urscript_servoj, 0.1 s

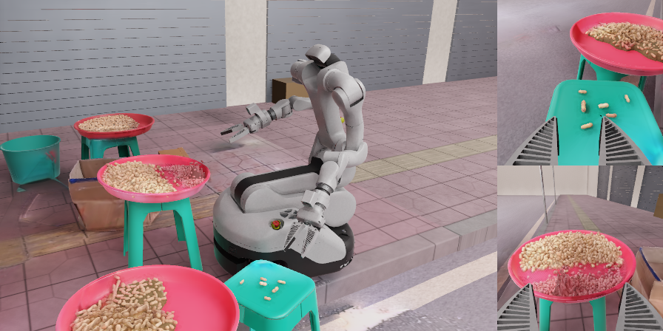R joints -143 3 8 -167 4 -24 8, 359 -247 622, 93 3 -35, 4 -100 1, 119. L joints 96 -17 -39 -138 1 55 -9, 358 552 430, 65 46 -61, 58 -82 0, 60. Camera 956 1752 1231, -32 -88 -34, -94 34 0
servoj([-2.5001, 0.0599, 0.1397, -2.9075, 0.0645, -0.4185, 0.1332]) # right
rq_move(2) # right
servoj([1.6816, -0.3013, -0.6799, -2.4152, 0.0222, 0.9562, -0.1567]) # left
rq_move(128) # left

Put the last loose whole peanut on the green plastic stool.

servoj([1.7310, -0.3265, -0.6623, -2.4738, 0.0116, 0.9660, -0.1506]) # left
rq_move(127) # left
